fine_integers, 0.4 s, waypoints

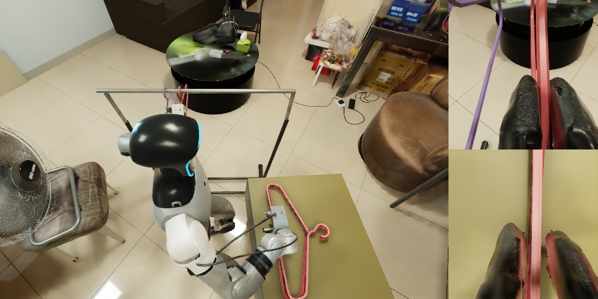R 288 -70 779, 9 48 -87, 100 -6 7, 15. L -19 455 877, 9 94 -32, 100 -10 -1, 7. Camera 73 -269 1584, 8 58 -81, 99 -14 0
28839,-7002,77908,-20081,-19310,-5925,1539,-1946,45490,87684,-15322,-13799,-10897,698

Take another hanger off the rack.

28937,-6975,80531,-20072,-19292,-5911,1567,-1733,45414,89770,-15435,-13783,-11036,0
